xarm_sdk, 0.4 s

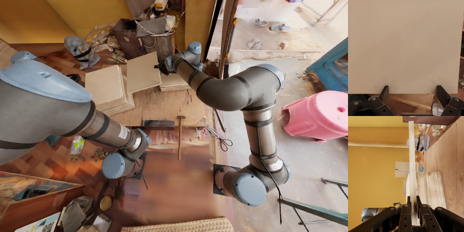R 662 234 206, 5 100 -7, 2 -7 -100, 13. L 369 686 186, 0 0 -100, -91 -42 0, 88. Camera 72 -21 765, 37 12 -92, 14 -99 -7
right.set_servo_cartesian([662.5, 234.1, 206.3, -94.0, -1.6, -2.7])
right.set_gripper_position(122)
left.set_servo_cartesian([368.8, 685.6, 186.1, -179.8, -0.1, -65.3])
left.set_gripper_position(850)

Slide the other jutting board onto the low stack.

right.set_servo_cartesian([663.9, 230.6, 206.4, -92.0, -0.5, -3.2])
right.set_gripper_position(2)
left.set_servo_cartesian([368.5, 686.2, 194.1, -179.7, 0.0, -65.3])
